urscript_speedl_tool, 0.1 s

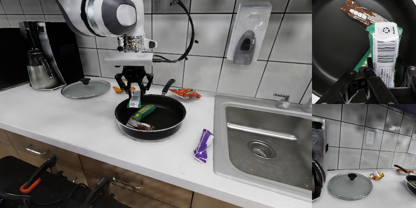R -73 250 525, 3 100 1, -100 3 5, 40. Camera 362, 0 47 88, 100 -1 0

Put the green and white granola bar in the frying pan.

speedl(in_tool([0.004, -0.131, 0.002, -0.03, -0.02, 0.54]), a=5)
rq_move(255)
